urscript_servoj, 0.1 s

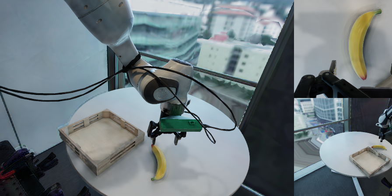R joints -21 36 -4 -107 4 143 -70, 575 -264 114, 0 2 -100, -69 72 1, 84. Camera 112 -476 587, 72 50 -47, 61 -79 9
servoj([-0.3711, 0.6326, -0.0668, -1.8744, 0.0754, 2.4943, -1.2301])
rq_move(0)

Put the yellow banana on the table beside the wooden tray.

servoj([-0.3646, 0.6180, -0.0746, -1.8900, 0.0631, 2.5017, -1.2222])
